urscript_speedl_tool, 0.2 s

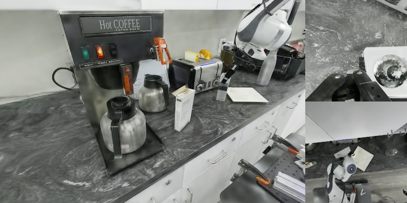R 388 303 758, -30 93 22, 59 0 81, 46. Camera 426, -1 49 87, 100 3 0

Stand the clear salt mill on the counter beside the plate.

speedl(in_tool([0.005, 0.005, 0.003, 0.00, 0.00, 0.00]), a=5)
rq_move(19)
